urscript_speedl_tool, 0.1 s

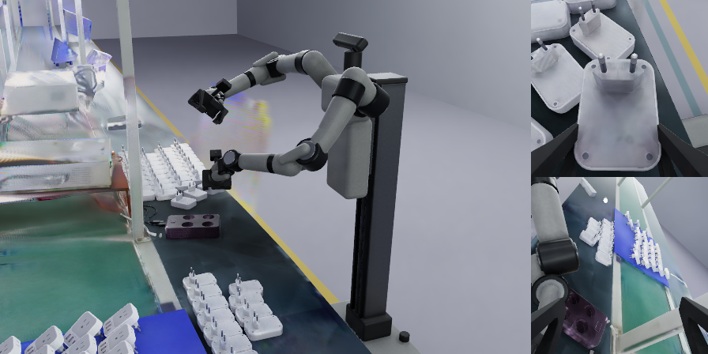R -190 464 1906, 19 19 -96, -71 -66 -27, 89. L -181 750 1951, -10 66 74, 99 1 12, 56. Camera 819, 0 34 94, 100 0 0

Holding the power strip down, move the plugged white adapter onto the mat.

speedl(in_tool([0.000, 0.000, 0.000, 0.00, 0.00, 0.00]), a=5) # right
rq_move(1) # right
speedl(in_tool([-0.048, -0.010, 0.034, 0.00, 0.00, 0.00]), a=5) # left
rq_move(212) # left
